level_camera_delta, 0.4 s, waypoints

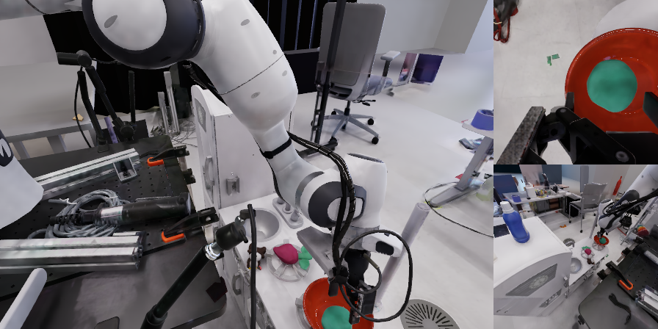R 213 590 315, -4 94 -33, -25 31 92, 75. Camera 701, 0 55 83, 100 0 0

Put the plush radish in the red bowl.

R467475566516520493499
